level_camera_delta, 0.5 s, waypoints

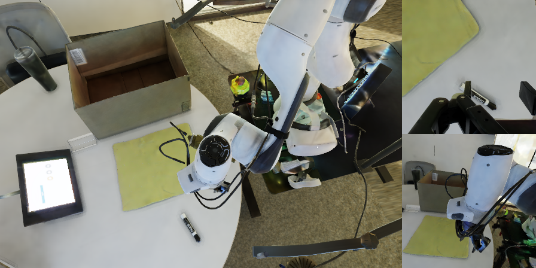R 18 845 245, -4 100 5, 93 6 -36, 61. Camera 1062, 0 89 46, 100 0 0

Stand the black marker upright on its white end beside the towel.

R465628382526404497487
